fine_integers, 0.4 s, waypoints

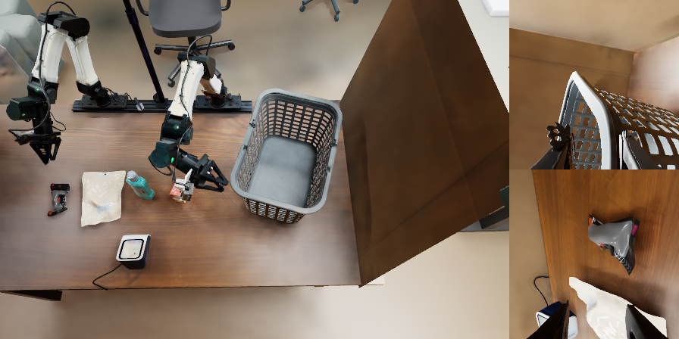R 341 -340 143, 75 1 -66, -66 1 -75, 37. L 519 307 303, 49 84 -22, 16 -34 -93, 33. Camera 919 392 1192, -45 1 -89, 0 100 1
34125,-34020,14335,-17016,17171,-7623,3658,51894,30687,30340,-18272,1928,-5963,3269

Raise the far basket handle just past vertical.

34477,-34231,16135,-17033,16684,-7973,3774,51932,30662,30355,-18309,2051,-5935,3186
